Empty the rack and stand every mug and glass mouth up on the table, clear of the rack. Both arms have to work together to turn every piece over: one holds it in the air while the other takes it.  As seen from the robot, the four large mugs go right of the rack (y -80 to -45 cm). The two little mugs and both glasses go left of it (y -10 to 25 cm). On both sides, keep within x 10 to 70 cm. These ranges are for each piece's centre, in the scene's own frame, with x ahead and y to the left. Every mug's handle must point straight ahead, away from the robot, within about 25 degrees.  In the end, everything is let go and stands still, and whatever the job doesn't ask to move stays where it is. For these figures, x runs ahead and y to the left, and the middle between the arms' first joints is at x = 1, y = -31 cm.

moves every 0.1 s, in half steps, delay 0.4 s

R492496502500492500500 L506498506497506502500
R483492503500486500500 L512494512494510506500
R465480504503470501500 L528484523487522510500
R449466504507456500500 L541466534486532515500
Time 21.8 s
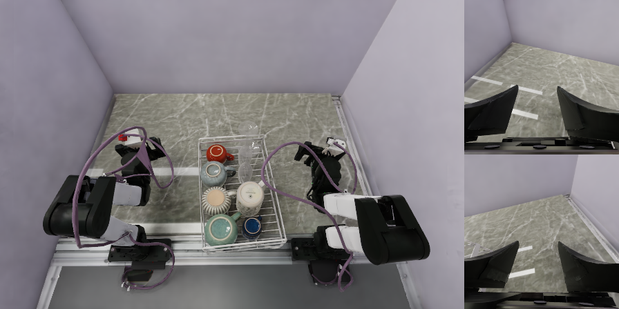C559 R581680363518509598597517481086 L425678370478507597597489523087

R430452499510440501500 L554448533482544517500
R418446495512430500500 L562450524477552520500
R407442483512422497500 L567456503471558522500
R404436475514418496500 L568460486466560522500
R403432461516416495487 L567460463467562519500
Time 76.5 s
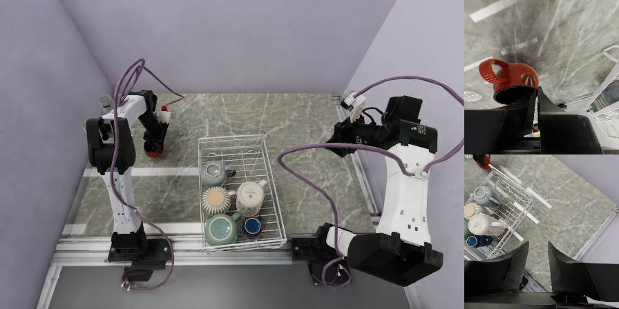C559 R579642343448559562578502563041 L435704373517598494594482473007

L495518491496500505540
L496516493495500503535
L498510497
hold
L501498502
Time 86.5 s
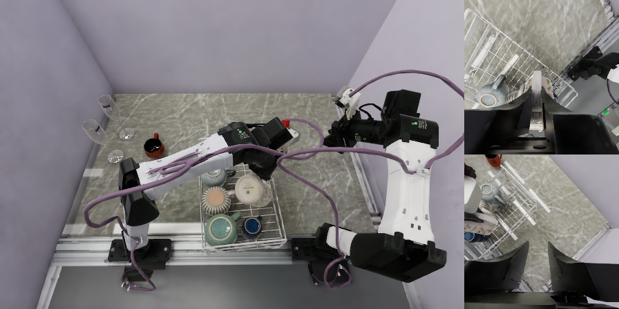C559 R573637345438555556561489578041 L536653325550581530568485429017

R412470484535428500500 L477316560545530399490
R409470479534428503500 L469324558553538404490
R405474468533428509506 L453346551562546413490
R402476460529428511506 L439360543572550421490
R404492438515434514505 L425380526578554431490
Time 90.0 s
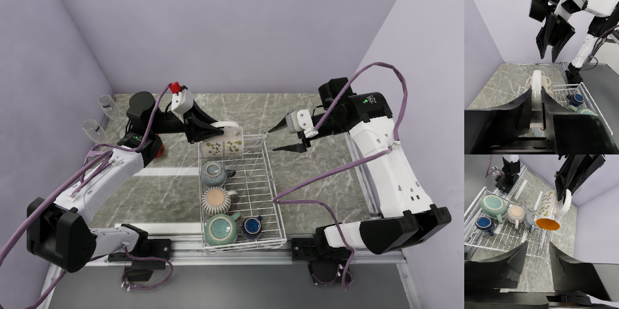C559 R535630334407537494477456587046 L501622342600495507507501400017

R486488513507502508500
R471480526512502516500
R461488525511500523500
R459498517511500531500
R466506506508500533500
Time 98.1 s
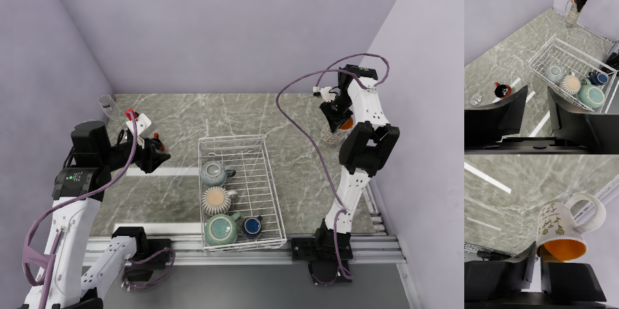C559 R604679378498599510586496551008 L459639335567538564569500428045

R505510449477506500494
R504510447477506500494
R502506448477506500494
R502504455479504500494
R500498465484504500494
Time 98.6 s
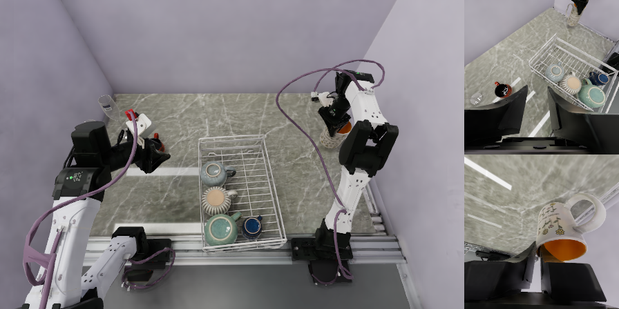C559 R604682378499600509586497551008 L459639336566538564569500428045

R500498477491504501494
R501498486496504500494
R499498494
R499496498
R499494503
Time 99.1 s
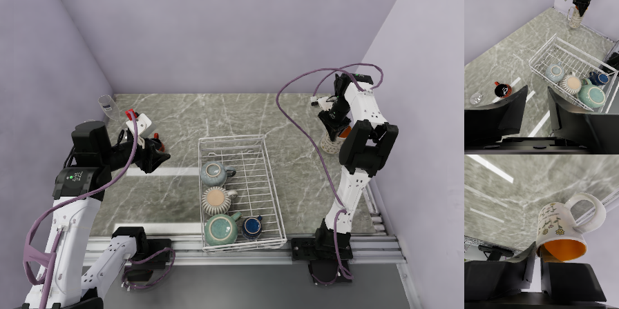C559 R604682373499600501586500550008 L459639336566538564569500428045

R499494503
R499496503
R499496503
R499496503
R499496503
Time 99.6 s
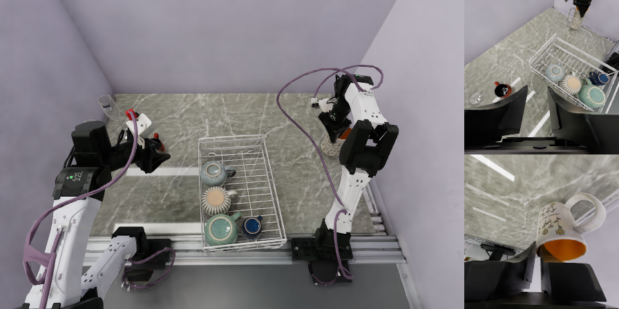C559 R604682372499600500587501549008 L459639336566538564569500428045

R499496503
R499496503
R498496501
R498496501
R498496501
R500496500
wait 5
R500510500
R499520498503498501494
R501526497
R501528502505498501494
R503522510508498502494
R504520511508498502494
R504516511508498502494
R503516512506496503494
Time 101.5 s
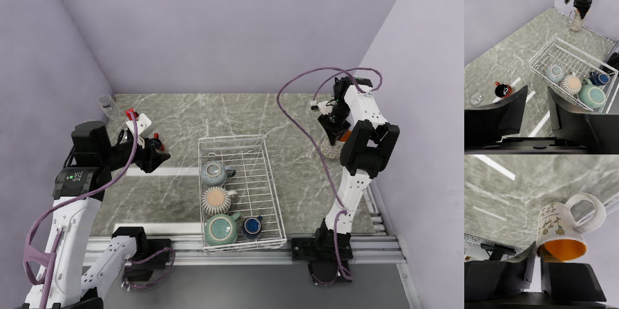C559 R604685370499600498587502549008 L459639336566538564569500428045

R500516512506496503494
R499516510506496503494
R499516510505498504494
R498516508
R499514510
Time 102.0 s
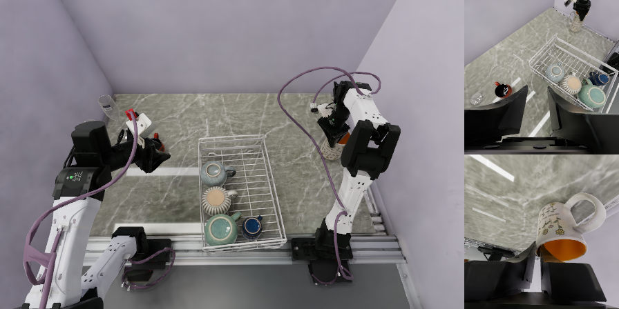C559 R605688370499600500587501549008 L459639336566538564569500428045

R499514510
R501514509
R501514509
R501514509502498503540
R501514509501498502540
R500514507501498502534
R496512500
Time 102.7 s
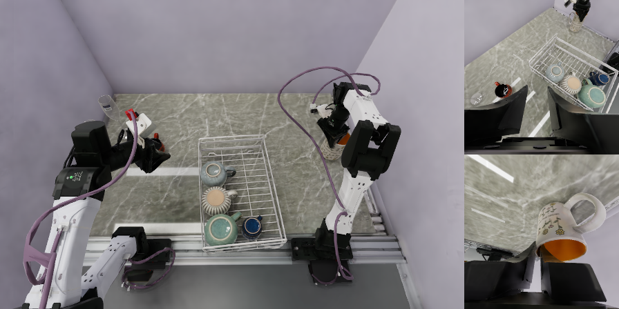C559 R605688370499600501587500549008 L459639336566538564569500428045

R494512497
R493512492
R493510492
R494494494
R497474495
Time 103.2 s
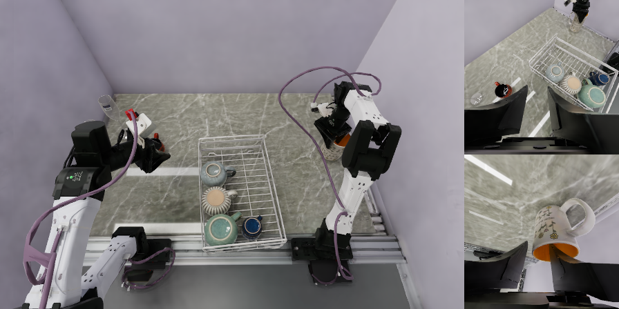C559 R605689372500600505587498550046 L459639336566538564569500428045

R498436497
R500398500
R477382504503506498500
R451390499503512498500
R405424477497524499500
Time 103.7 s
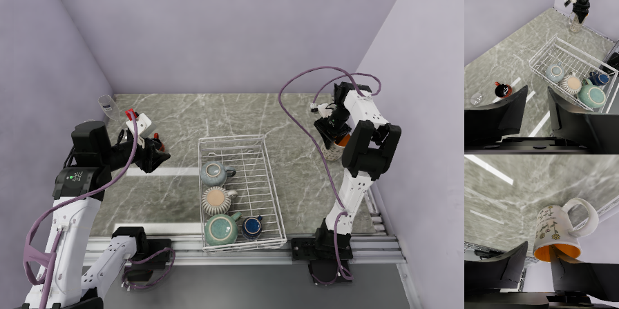C559 R605687371499600503587499550046 L459639336566538564569500428045

R367440467495534499500
R349452452496542498500
R351448443501548495500
R364446429505554493500
R374452423504558491500
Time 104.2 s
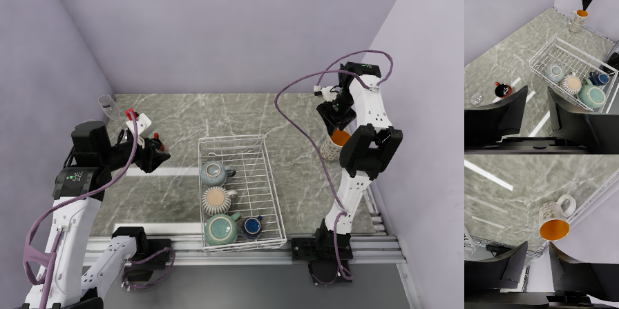C559 R595670373499600508589497545046 L459639336566538564569500428045

R382464416504560491500
R387472413504562491500
R394478406504562491494
R401478405507562492494
R410480402509564492491
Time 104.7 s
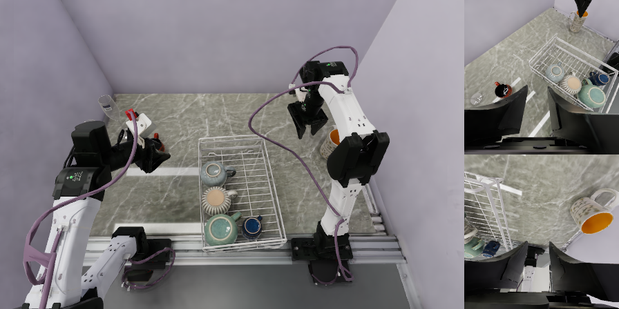C559 R565662362501600509597496525046 L459639336566538564569500428045

R417484398511564491495
R430488395514564492500
R437492396514566492500
R450498395517566493500
R457502398518566494500
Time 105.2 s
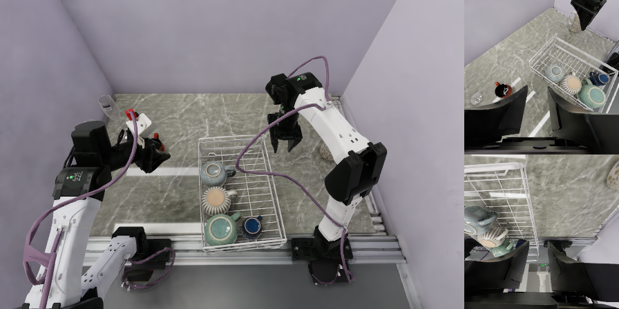C559 R542660343506600508600494497037 L459639336566538564569500428045

R471508399520566495500
R478512404523566496500
R492518412524566498500
R499524419526566497500
R513536439523560496500
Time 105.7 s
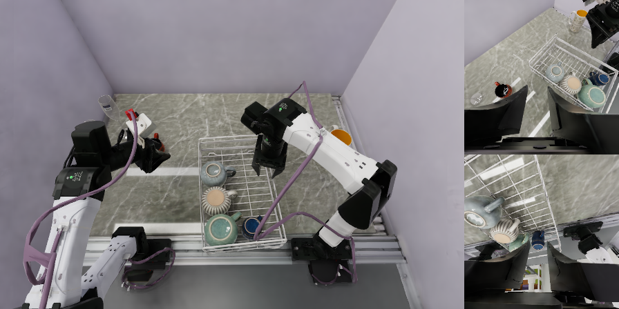C559 R529660320510599510595493468037 L459639336566538564569500428045

R522542455521552492500
R520546486519540493500
R510544506518526494500
R501528518515516498500
R499514519515510498500
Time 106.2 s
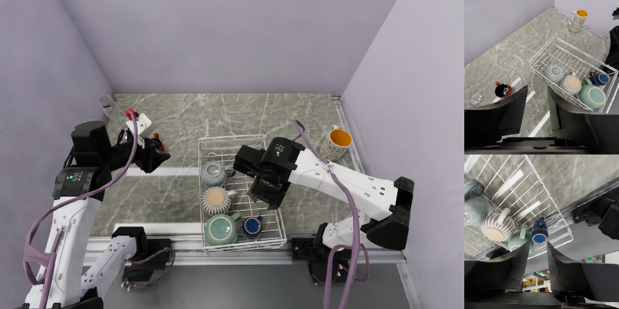C559 R529666301516598513581494442037 L459639336566538564569500428045

R498502517513506499500
R504500514511504496500
R507500512510502494500
R507500512510502494500
R508500509509502495500
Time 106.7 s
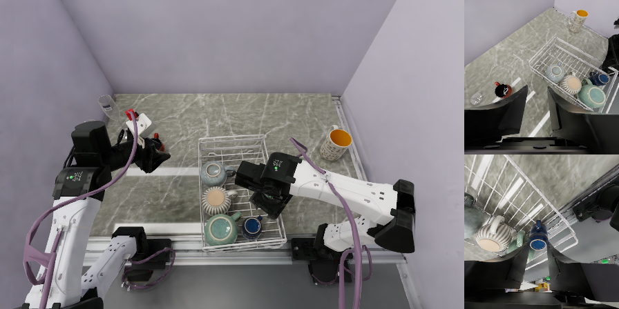C559 R529671300517597514575497434037 L459639336566538564569500428045

R506500506506502494500
R505500504
R504500500
R503500498
R503500498
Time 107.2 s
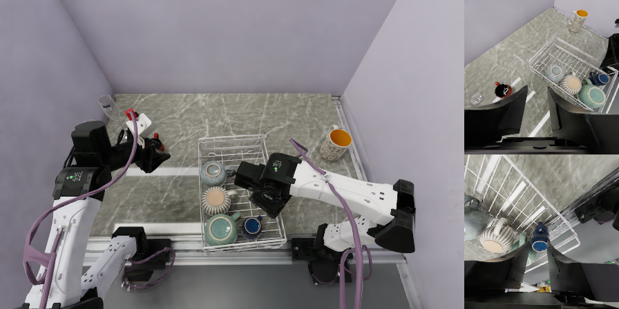C559 R530671302518597518574499433037 L459639336566538564569500428045

hold
hold
hold
hold
hold
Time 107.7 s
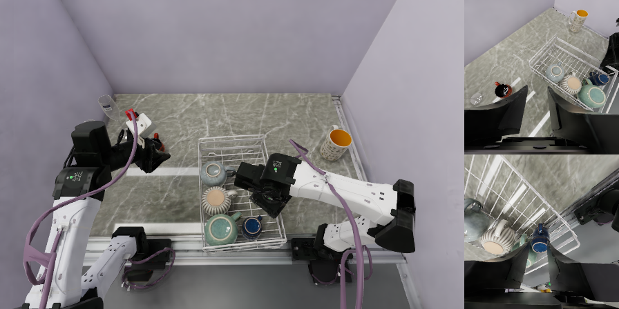C559 R530671302520596519574498432037 L459639336566538564569500428045

R496500500
hold
R497498499
R497506499
R496516500499498503500
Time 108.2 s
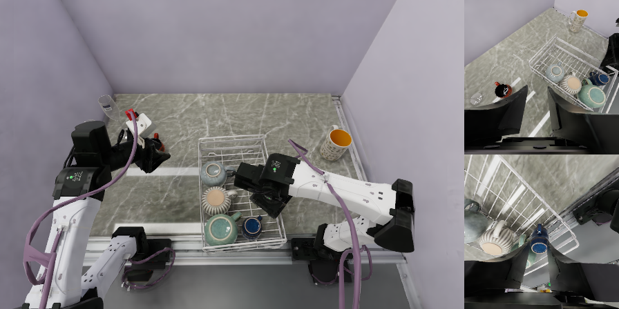C559 R530672302521596519574497432037 L459639336566538564569500428045

R496538500498498504500
R496560500495496503500
R497582499495496503500
R492590498494496506500
R487586501495500507500
R485580502498500508500
R483566503498500508500
R486556504498500508500
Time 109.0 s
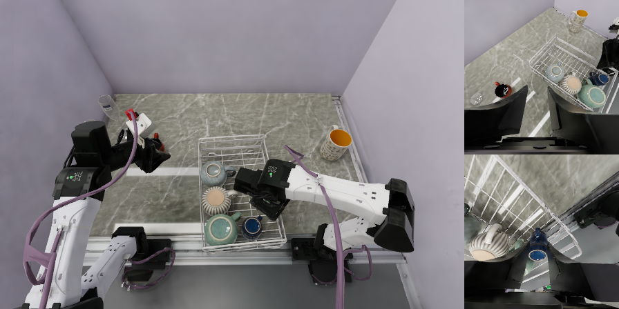C559 R532681301522596518575495434037 L459639336566538564569500428045

R488546503498500508500
R491540501498500508500
R495528499497502506500
R496520498
R496514498
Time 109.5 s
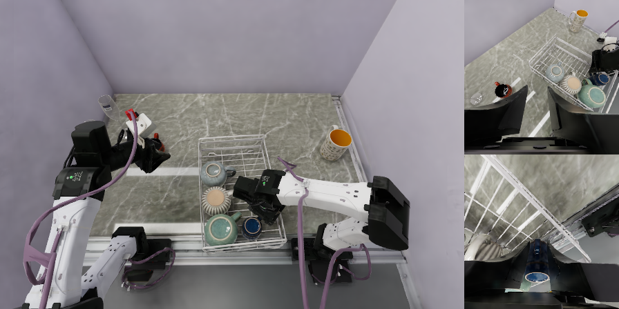C559 R530693302522596518575495434037 L459639336566538564569500428045

R501512497
R502512496
R502512496
R502510496
R502506496
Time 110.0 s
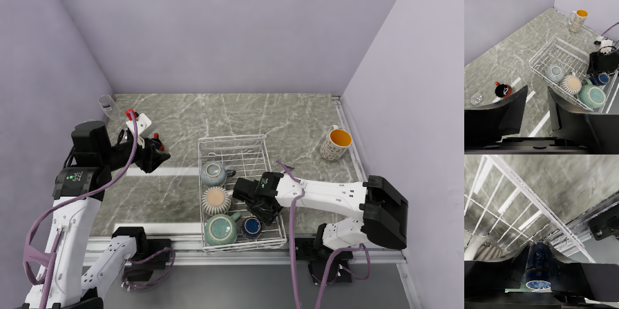C559 R529695302520596519575497434037 L459639336566538564569500428045

R501502497
hold
hold
hold
R500500500502498499463
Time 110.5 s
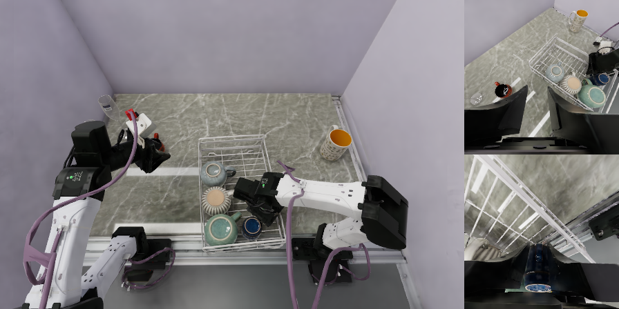C559 R530696302519597516575497434037 L459639336566538564569500428045

R500500500502500499463
R500500500502500499478
R501500502502500499487
R501500502502500499487
R501500502500500500487
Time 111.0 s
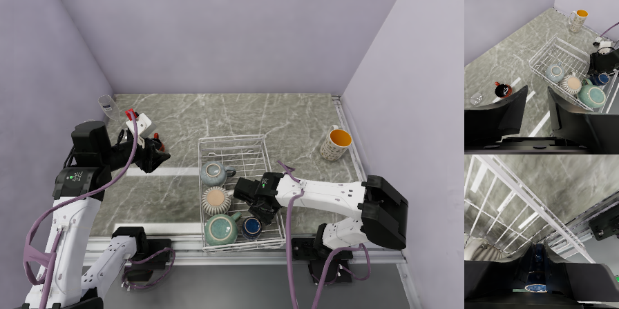C559 R530696301519597516575496434014 L459639336566538564569500428045

R501486502
R501472502
R500440500
R500408500
R495364503
R497336502
R475350508500502516490
R454378513496504525490
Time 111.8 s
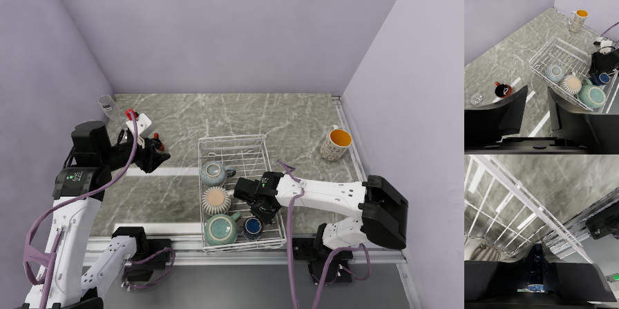C559 R530693301521597515575494434015 L459639336566538564569500428045

R425426526491504540490
R394456536486504555490
R370472551487500565490
R347468564492496577490
R340452575497492585490
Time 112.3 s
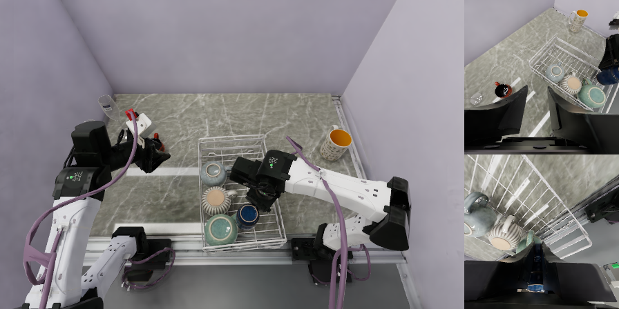C559 R523669305510598517573505432015 L459639336566538564569500428045

R339438580501490590490
R348422589508486593490
R355410592513482594490
R368398596519478596490
R381392597525474594490
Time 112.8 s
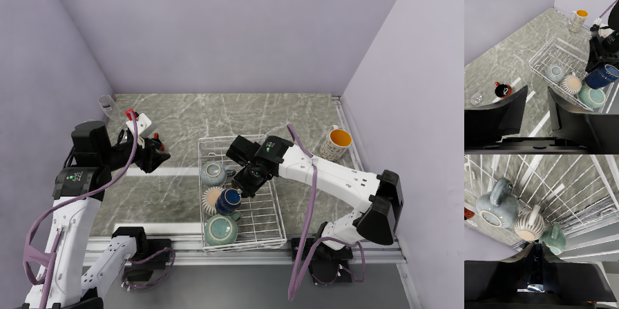C559 R505669316480597509567521428015 L459639336566538564569500428045

R400384595531470593490 L506496503502504496500
R416380591538466593490 L514490508506506490500
R437376583545464589490 L529482518512514481500
R455374577551460588490 L542474524516520472500
R474374566557458582490 L554466522522530466500
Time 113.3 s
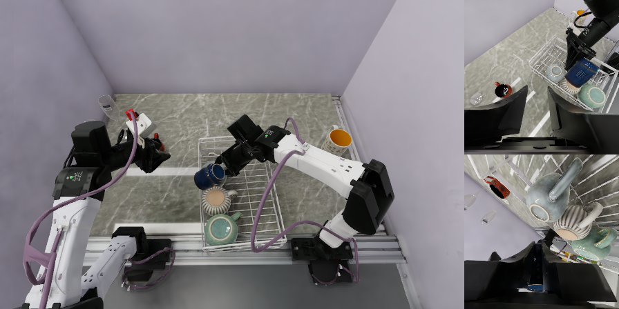C559 R489662335441580513554551433015 L459639336567538564569500428045

R490374559565456580490 L562456515526538462500
R509380543570456573490 L566454498529546462500
R523386531574456568490 L568452486531550466500
R531398517574458559490 L569460471529554471500
R534410506571460551490 L567466461530554476500
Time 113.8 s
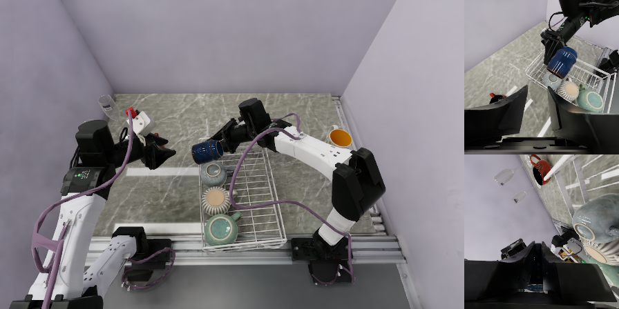C559 R486652352413547516535580452015 L465637339578523559561496421045

R529426495563466540490 L568478465527546482500
R524436486553470531490 L570490473521536488500
R514448480541476522490 L562492487516522491500
R508454482531482517490 L553496499510510494500
R504462484524486514490 L530498508504500495500
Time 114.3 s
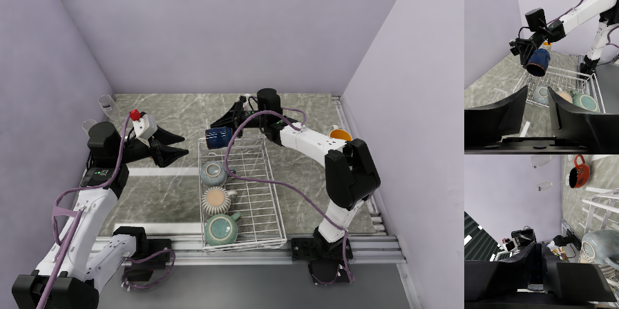C559 R492643360402518512515597483015 L476634335594502534534499406045

R504466486519488512490 L513498511501494497500
R503470489518490510490 L504500514499490498500
R504472491515492510490 L501500513499490498500
R505474493514494508490 L501502513499490498500
R502478496510496506490 L500502512497490499500
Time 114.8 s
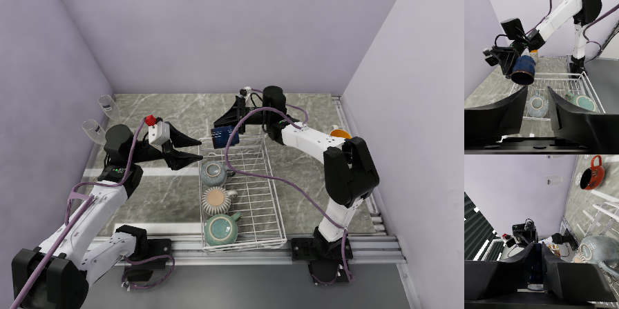C559 R494640359401511507510599494015 L486634332598497519519505402045

R502484499507498505490 L501504509497492499500
R500488500 L501504506497494499500
R501490502 L501504502
R499494503
R499496503
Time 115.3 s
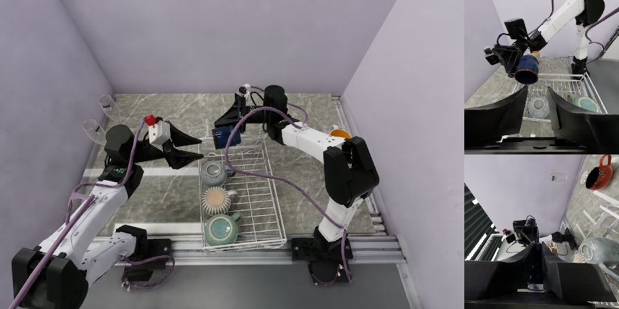C559 R494638357400506503506600501015 L485634334597496524524505403045

R499496503
R499496503
R499496503
R499496503
R499496503
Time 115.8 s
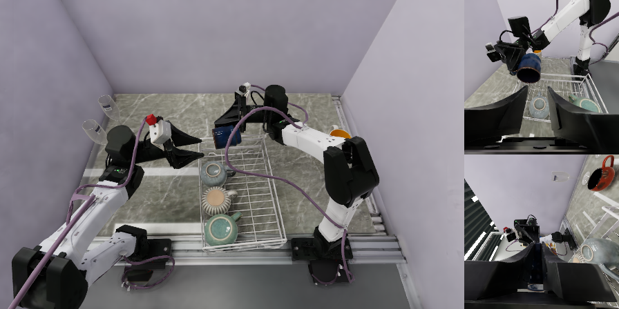C559 R494637357400506503506600502015 L486634334597496525525504403045

R499496503
R499496503
hold
hold
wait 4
L506494506501498497500
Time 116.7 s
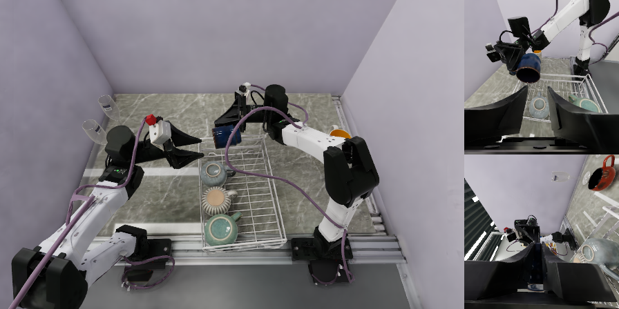C559 R494637357400505503505600502015 L485634334597496525525505403045

L512490512504496495500
L524498521501496495500
L533510532500494496500
L542518533498494497500
L549516529499496498500
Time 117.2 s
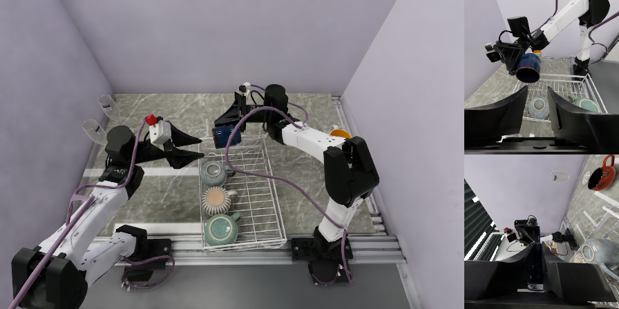C559 R494637357400506503506600502015 L486634333597496524524504403045

L545508522
L541502522505496497500
L529494522507494496500
L522490522507494496500
L511484519510494497500
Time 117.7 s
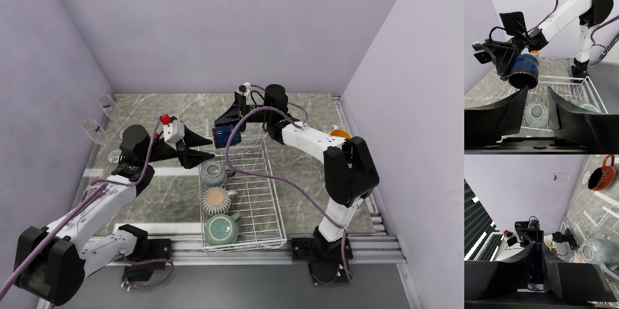C559 R494637357400506503506600502015 L495638335598497521521500402045

L506480518510494497500
L503480517510494497500
L502480515510496497500
L502480515508496498500
L502480515508496498500
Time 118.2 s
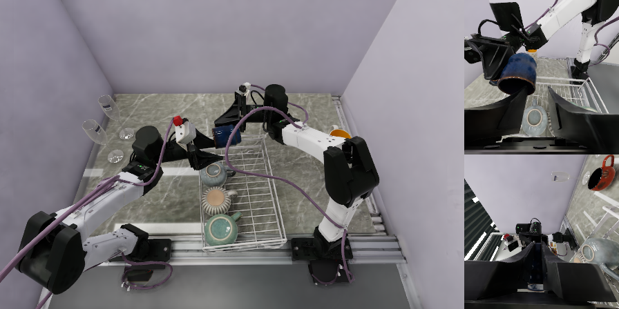C559 R494637357400506503506600502015 L499640336598497521521499402045

L502482515508496498460
L502484511508496498460
L500490507506498499468
L500498500500500500491
R500498496 L500500500497500499491
